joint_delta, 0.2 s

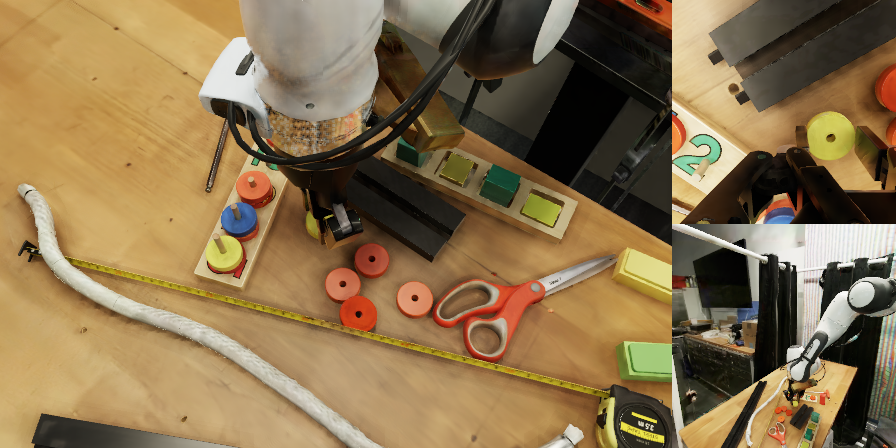R joints -17 40 13 -115 -18 153 28, 589 -30 32, -1 0 -100, 33 94 0, 35. Camera 766 185 555, -31 -34 -89, -74 68 0

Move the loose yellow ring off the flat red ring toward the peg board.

R503513495506497510506465
